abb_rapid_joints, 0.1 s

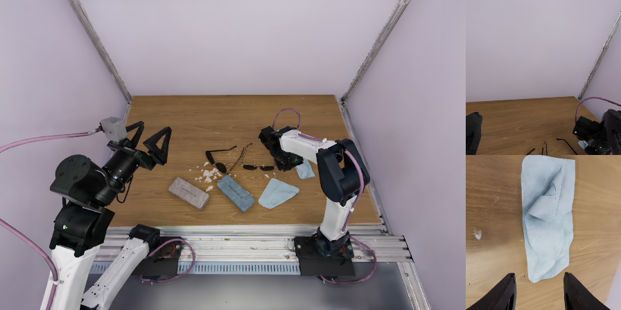R joints 28 111 73 -61 34 18, 320 -240 60, 16 -55 -82, 17 -81 57, 35. L joints -15 32 59 -25 11 -19, 209 213 438, 90 -44 3, -43 -85 30, 91. Camera -113 15 852, 51 1 -86, 0 -100 0
T_ROB_R: MoveAbsJ [28.4,110.7,73.3,-60.9,33.5,18.0], vmax, fine, tool0;
T_ROB_R: g_MoveTo 35.0;
T_ROB_L: MoveAbsJ [-14.8,31.9,58.9,-24.9,11.3,-18.7], vmax, fine, tool0;
T_ROB_L: g_MoveTo 90.7;

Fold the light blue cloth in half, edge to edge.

T_ROB_R: MoveAbsJ [17.8,101.3,80.6,-70.5,16.1,4.3], vmax, fine, tool0;
T_ROB_R: g_MoveTo 36.2;
T_ROB_L: g_MoveTo 90.8;
